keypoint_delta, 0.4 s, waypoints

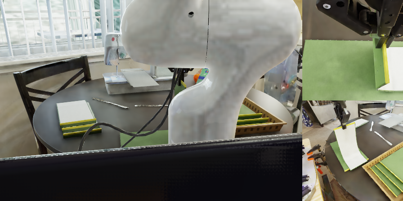R 87 227 792, 1 100 0, 99 -1 16, 4. Camera 433, 0 34 94, 100 0 0

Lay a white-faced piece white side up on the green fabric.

R377616478501500500493501498
